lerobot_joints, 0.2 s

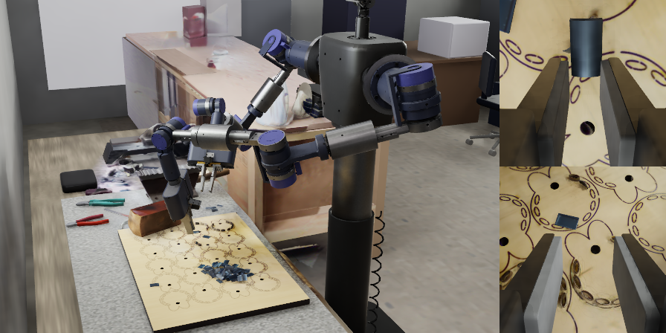R joints 122 -72 -107 -106 44 85 -13, 449 -74 152, 35 60 -72, 86 -50 0, 22. L joints 14 96 -14 -31 -84 91 157, 539 55 78, -26 -5 -96, 44 88 -16, 13. Camera 926 1683 889, -32 -88 -34, -94 34 0
{"right_j1.pos": 121.7, "right_j2.pos": -72.3, "right_j3.pos": -106.9, "right_j4.pos": -105.8, "right_j5.pos": 44.0, "right_j6.pos": 85.1, "right_j7.pos": -12.7, "right_grip.pos": 24, "left_j1.pos": 14.3, "left_j2.pos": 95.7, "left_j3.pos": -14.0, "left_j4.pos": -30.7, "left_j5.pos": -84.3, "left_j6.pos": 90.9, "left_j7.pos": 157.3, "left_grip.pos": 14}

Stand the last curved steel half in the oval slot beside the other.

{"right_j1.pos": 121.7, "right_j2.pos": -72.3, "right_j3.pos": -106.9, "right_j4.pos": -105.8, "right_j5.pos": 44.0, "right_j6.pos": 85.1, "right_j7.pos": -12.7, "right_grip.pos": 24, "left_j1.pos": 13.8, "left_j2.pos": 97.0, "left_j3.pos": -17.5, "left_j4.pos": -20.3, "left_j5.pos": -89.7, "left_j6.pos": 93.3, "left_j7.pos": 153.3, "left_grip.pos": 10}
